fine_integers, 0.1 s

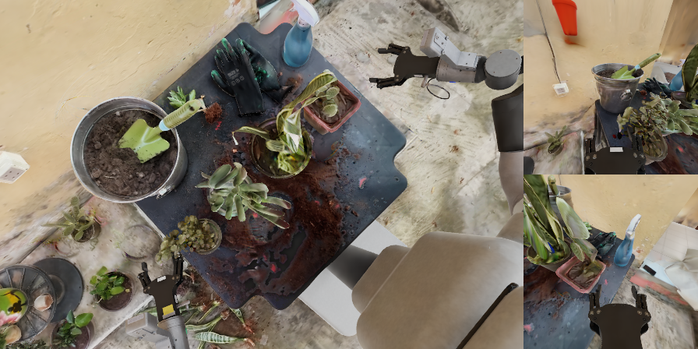R 350 -416 177, 79 28 -55, 39 -92 9, 70. L 454 313 152, 80 -44 -39, -47 -88 4, 70. Camera 341 63 944, 8 -9 -99, -76 -64 0
35040,-41599,17704,-26095,-5901,-14279,7040,45396,31304,15183,23382,-5504,15238,7040

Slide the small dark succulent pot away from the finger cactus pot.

31431,-37618,15191,-26093,-6655,-14251,7040,45003,31995,14686,23290,-7538,13559,7040
